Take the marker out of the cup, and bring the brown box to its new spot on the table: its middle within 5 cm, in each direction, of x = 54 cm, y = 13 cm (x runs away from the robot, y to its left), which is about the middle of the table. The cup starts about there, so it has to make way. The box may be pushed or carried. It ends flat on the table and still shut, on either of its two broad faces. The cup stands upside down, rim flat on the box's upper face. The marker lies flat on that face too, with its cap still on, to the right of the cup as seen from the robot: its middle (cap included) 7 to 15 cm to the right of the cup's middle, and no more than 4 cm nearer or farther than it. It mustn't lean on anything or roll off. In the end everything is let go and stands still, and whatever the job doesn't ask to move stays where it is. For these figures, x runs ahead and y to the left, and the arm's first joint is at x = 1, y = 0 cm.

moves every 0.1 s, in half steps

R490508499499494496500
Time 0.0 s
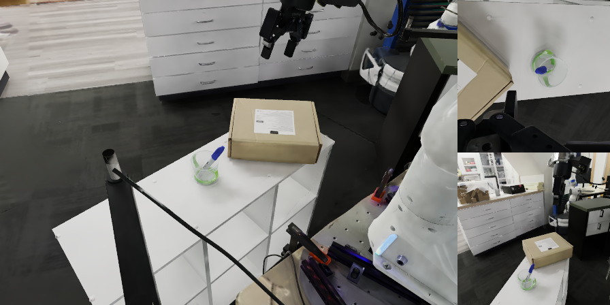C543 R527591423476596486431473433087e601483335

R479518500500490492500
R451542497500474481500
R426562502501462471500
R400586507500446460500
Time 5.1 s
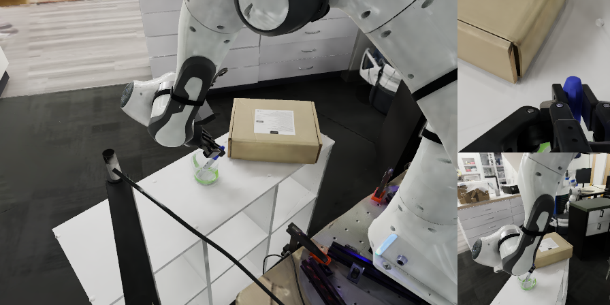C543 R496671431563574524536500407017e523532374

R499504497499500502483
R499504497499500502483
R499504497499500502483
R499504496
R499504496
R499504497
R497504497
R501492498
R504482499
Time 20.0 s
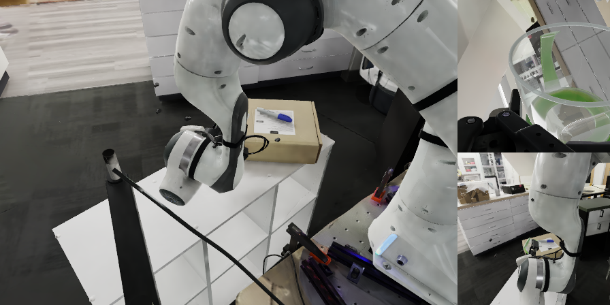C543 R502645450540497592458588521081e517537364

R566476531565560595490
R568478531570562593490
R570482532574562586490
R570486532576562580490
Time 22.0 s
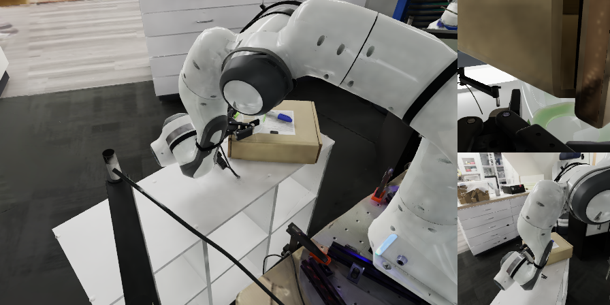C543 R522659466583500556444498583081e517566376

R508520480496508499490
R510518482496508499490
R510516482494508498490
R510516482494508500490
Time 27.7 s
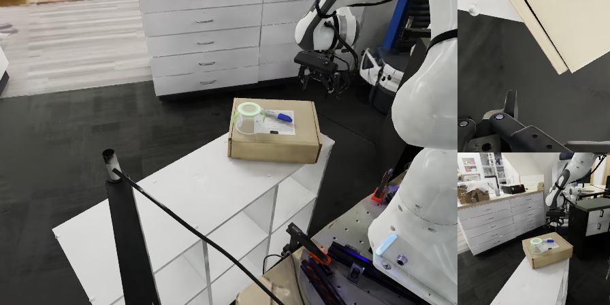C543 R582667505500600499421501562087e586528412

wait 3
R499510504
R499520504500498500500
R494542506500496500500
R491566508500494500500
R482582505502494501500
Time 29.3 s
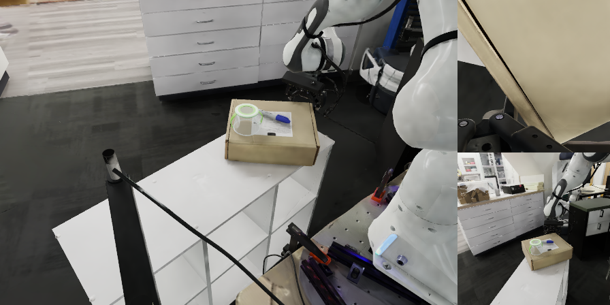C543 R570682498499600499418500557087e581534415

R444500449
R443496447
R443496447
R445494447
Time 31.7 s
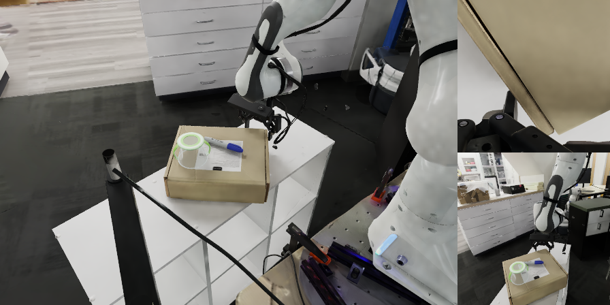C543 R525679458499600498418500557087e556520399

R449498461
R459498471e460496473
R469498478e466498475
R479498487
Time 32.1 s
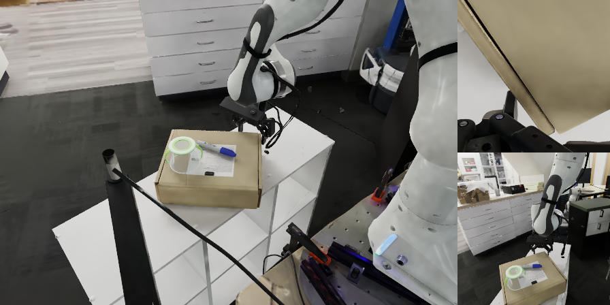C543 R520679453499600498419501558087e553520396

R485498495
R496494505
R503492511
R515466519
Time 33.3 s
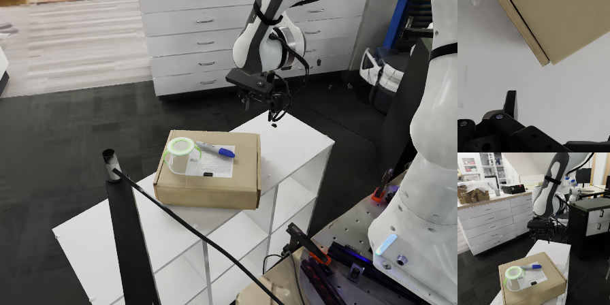C543 R525658458499600500420499559087e559506388

R506502502
R505502504
R502500507
R502500507
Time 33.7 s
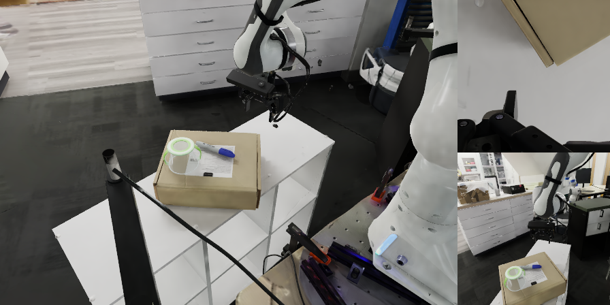C543 R525658458499600499419500559087e559506388

R500500506
R500500506
R498500506
R496502505
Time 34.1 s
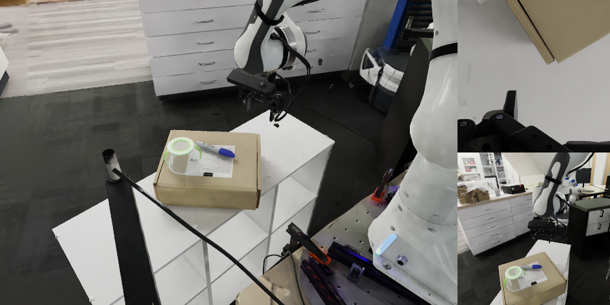C543 R526658458499600499419500558087e559506388

R497502503
R497504501
R497504501
R498504499
R498504499
R498504499
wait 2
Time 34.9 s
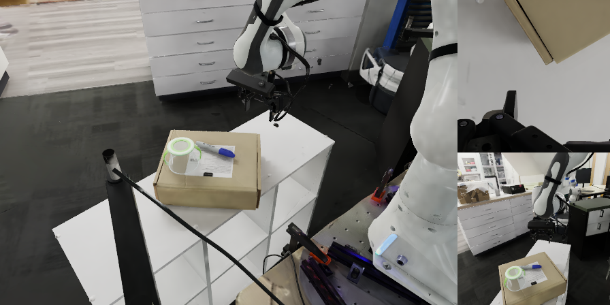C543 R525658458500600499419500558087e559506388

hold
hold
hold
hold
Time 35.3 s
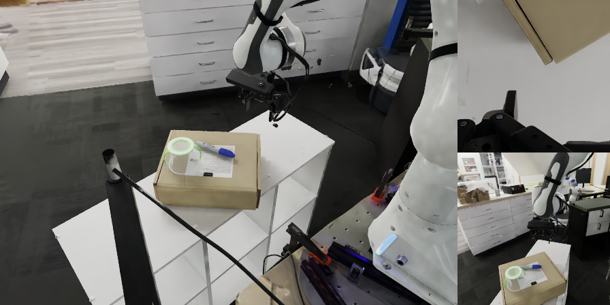C543 R525658458500600499419500559087e559507388

hold
hold
hold
hold
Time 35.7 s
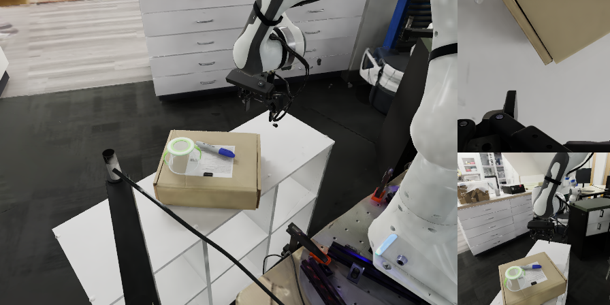C543 R525658458500600499419500559087e559507388

hold
hold
hold
hold
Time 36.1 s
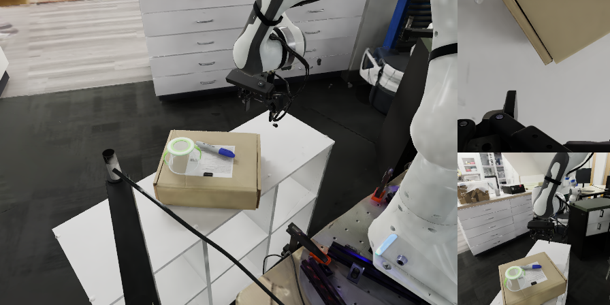C543 R525658458500600499419500559087e559507388

hold
hold
hold
hold
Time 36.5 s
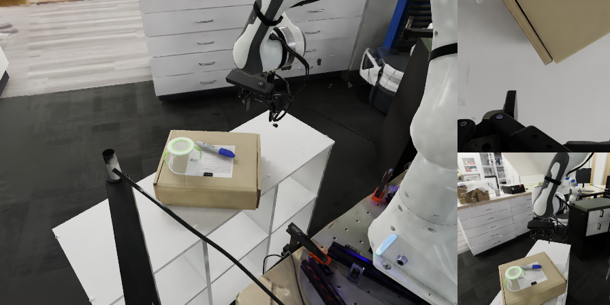C543 R525658458500600499419500559087e559507388

done
